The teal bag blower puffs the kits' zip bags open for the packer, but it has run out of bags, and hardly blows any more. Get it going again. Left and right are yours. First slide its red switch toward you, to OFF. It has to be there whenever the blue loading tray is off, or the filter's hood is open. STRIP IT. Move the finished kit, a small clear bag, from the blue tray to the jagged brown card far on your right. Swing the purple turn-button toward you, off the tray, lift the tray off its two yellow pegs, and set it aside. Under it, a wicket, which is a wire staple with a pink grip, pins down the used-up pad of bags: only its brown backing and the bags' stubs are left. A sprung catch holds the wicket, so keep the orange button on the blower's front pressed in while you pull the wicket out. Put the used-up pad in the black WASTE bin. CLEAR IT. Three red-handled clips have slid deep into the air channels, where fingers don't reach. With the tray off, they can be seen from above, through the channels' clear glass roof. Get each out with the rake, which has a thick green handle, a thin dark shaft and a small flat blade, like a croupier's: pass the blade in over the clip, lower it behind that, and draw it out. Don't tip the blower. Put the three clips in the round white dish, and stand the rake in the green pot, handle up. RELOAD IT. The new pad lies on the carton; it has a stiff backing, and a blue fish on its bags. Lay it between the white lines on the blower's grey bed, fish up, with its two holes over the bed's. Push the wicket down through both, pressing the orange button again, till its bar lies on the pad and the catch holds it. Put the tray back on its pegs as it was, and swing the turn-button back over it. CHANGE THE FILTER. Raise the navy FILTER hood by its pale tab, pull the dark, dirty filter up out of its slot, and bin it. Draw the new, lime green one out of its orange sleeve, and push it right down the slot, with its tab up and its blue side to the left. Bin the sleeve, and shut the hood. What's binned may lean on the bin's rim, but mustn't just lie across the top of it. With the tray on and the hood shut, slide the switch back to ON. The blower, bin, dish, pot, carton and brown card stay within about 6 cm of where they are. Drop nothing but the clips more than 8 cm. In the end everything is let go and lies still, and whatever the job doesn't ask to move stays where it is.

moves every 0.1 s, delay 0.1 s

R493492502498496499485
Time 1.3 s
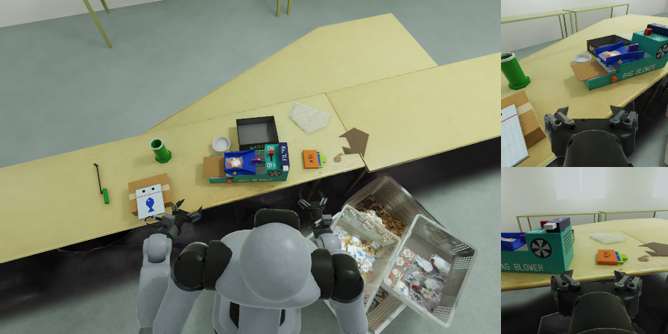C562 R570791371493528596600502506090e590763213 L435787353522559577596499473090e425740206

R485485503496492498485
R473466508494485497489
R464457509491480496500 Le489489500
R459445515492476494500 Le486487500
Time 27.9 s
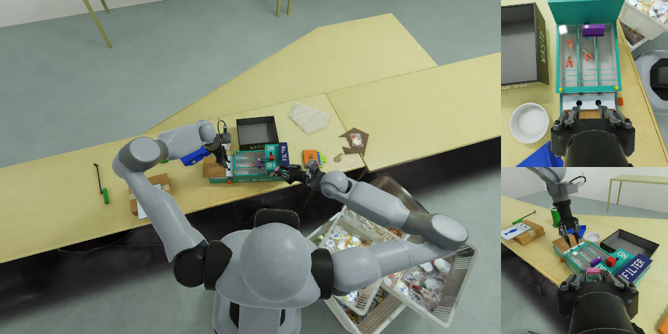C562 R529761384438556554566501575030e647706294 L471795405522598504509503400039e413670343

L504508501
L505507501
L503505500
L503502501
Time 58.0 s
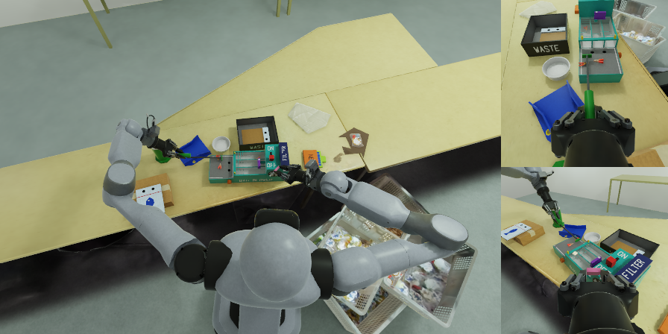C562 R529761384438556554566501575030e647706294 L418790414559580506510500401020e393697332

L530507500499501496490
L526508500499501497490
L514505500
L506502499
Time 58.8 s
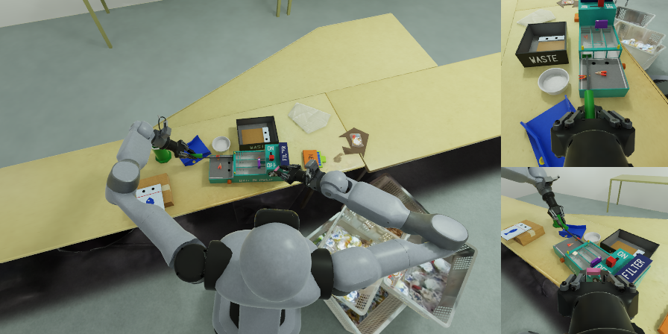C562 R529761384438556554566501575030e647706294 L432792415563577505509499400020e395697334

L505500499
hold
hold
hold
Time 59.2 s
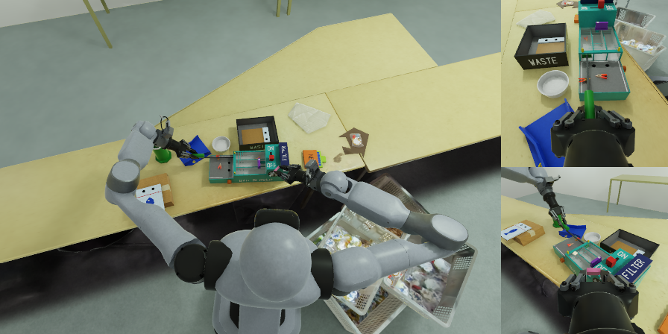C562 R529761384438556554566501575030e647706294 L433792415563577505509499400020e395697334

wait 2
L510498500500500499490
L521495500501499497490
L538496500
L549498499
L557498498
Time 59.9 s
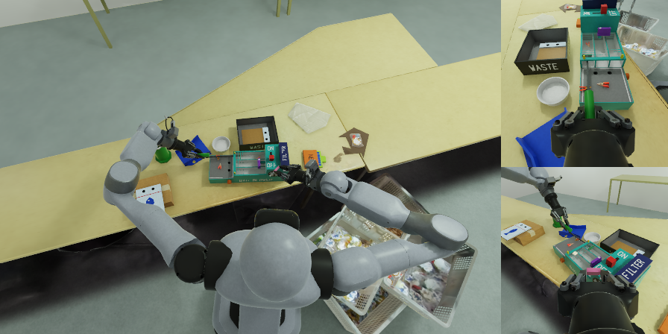C562 R529761384438556554566501575030e647706294 L445791416565576507512499401020e395695334

L558499498
L549500498
L542499498
L528498500
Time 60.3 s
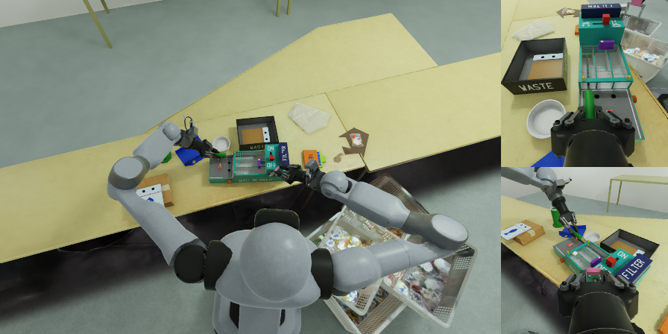C562 R529761384438556554566501575030e647706294 L464792416564576506511499401020e398694336

L520497500
L510498501
L506498500
L503500501500501503490
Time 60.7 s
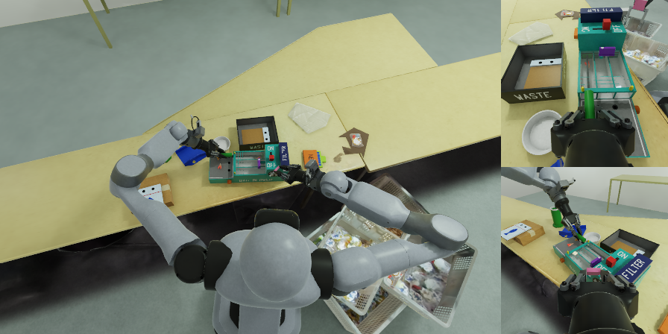C562 R529761384438556554566501575030e647706294 L469792416565576506510499401020e399693338

L504501501500501507490
L500500500501500506490
L495499499
L480501499
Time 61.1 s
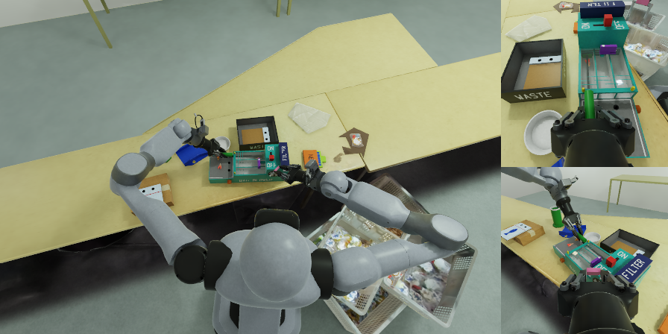C562 R529761384438556554566501575030e647706294 L469791416560580506510500401020e400691338

L469501499
L460501501
L459500501500500501490
L458501501
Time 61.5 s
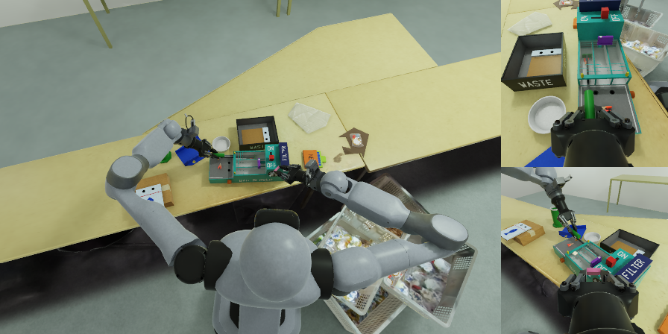C562 R529761384438556554566501575030e647706294 L455791415559580506510500400020e396691335

L458501501
L457502501
L458502501500499502490
L459502500
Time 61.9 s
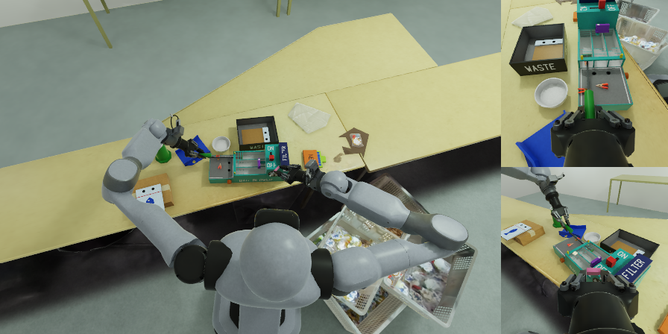C562 R529761384438556554566501575030e647706294 L438791415558581506510500400020e394693333

L460501499
L465502498
L472502498
L489500498500500498490
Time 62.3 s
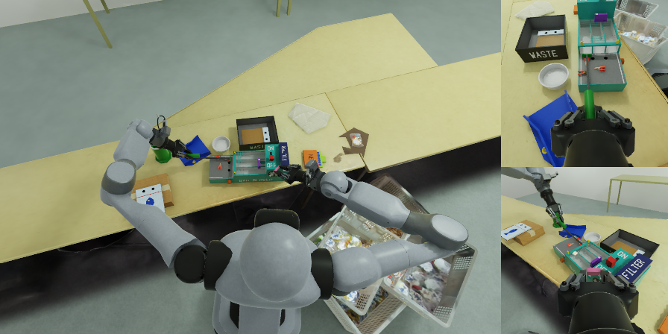C562 R529761384438556554566501575030e647706294 L425791413558582506510500400020e393694331

L503498499500500496490
L506498500
L502500501
hold
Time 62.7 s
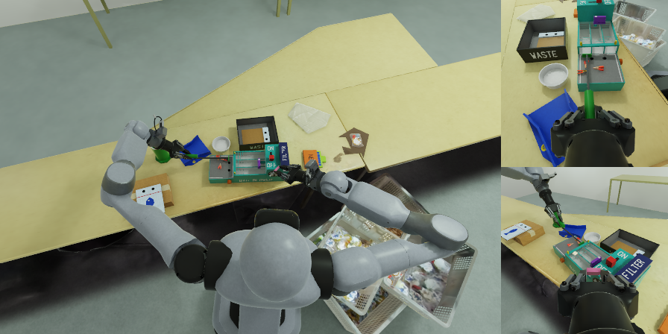C562 R529761384438556554566501575030e647706294 L425790413560580506510500400020e393695331

hold
L502500500
L502500500
hold
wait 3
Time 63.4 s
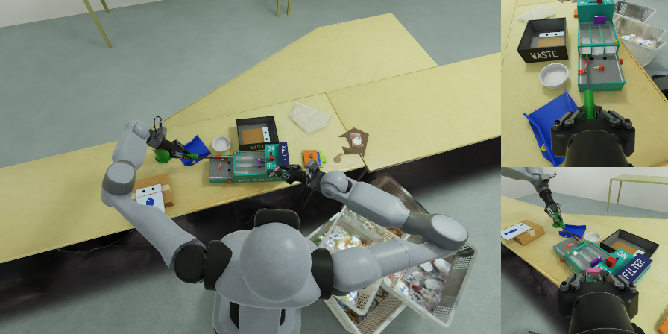C562 R529761384438556554566501575030e647706294 L425790413560579506510500400020e393695331

hold
L502491501501501503490
L503481503502502507490
L504463508505505512490
L504452509507507516490
L504441511509508519490
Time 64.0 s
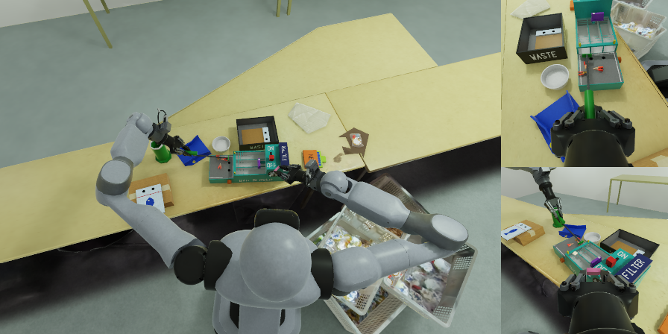C562 R529761384438556554566501575030e647706294 L425781415549587506505504400020e392687329

L502437511509509521490
L500435512509510522490
L495436512509511524490
L484440511510511526490e519452493
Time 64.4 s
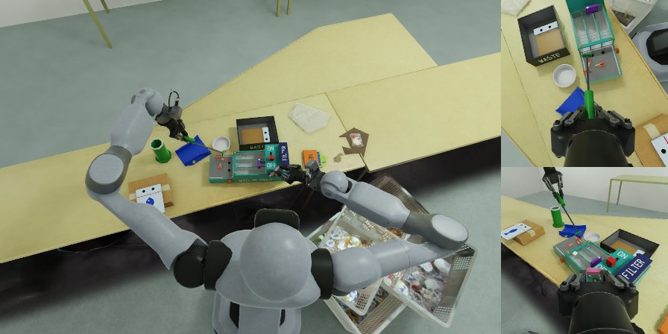C562 R529761384438556554566501575030e647706294 L424754420516598513485515402020e396668326

L477442511511511527490e520453489
L463449510511511529490
L456456510511511529490
L448470508510511528490
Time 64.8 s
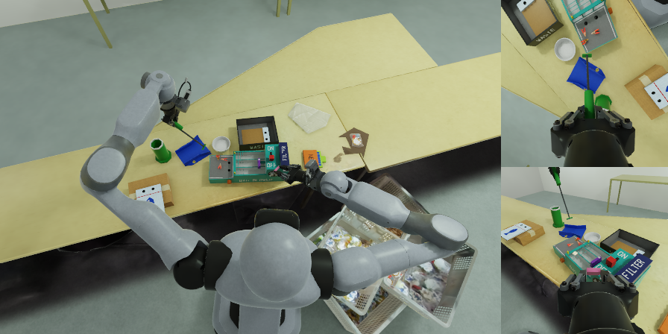C562 R529761384438556554566501575030e647706294 L410732425478593528462518409020e401653321

L444479506510512528490
L446493502509510526490e494488479
L451502500507509523490e493493482
L462506497504506517490
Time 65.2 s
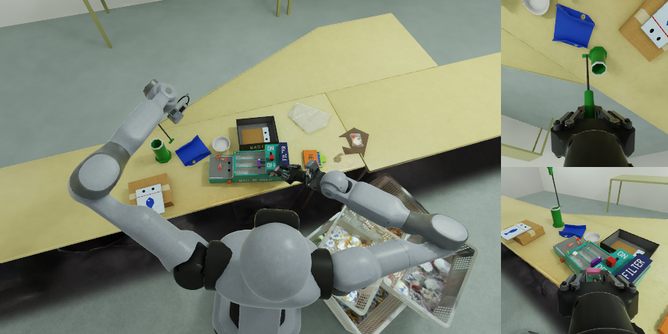C562 R529761384438556554566501575030e647706294 L388726428450574545442510419020e400649315

L473507497503504511490
L486503499502502505490
L495502498
L499498500
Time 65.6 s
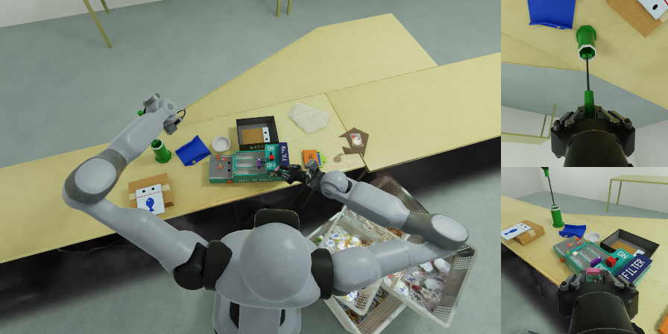C562 R529761384438556554566501575030e647706294 L382728427445568548439506421020e399649312

hold
hold
hold
hold
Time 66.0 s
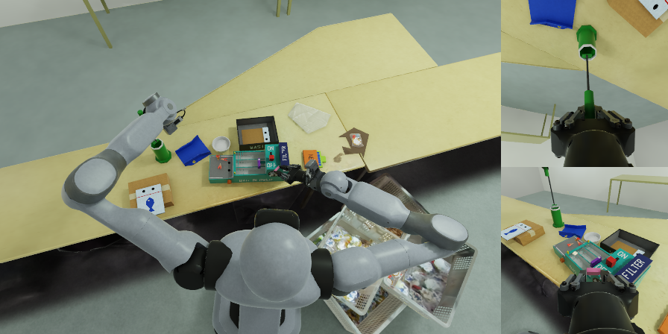C562 R529761384438556554566501575030e647706294 L382728427445568548439507421020e398649312

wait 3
L498509500
L497519500
L495534500497500498490
L495542501496500496490
L492544504495500495490
